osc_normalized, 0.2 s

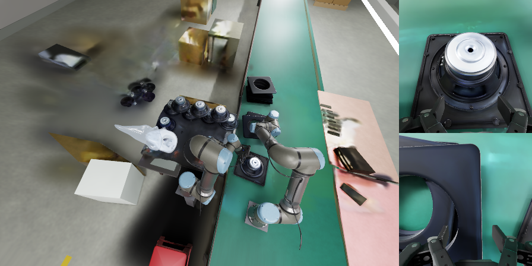R 677 -151 75, 1 5 -100, -97 -23 -2, 75. L 388 -85 58, 0 -54 -84, -100 3 -2, 87. Camera -263 91 1304, 51 19 -84, 37 -93 1

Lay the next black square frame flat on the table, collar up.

[0.000, -0.004, -0.056, 0.001, -0.011, 0.016, -0.73, 0.000, 0.000, 0.000, 0.000, 0.000, 0.000, -1.00]
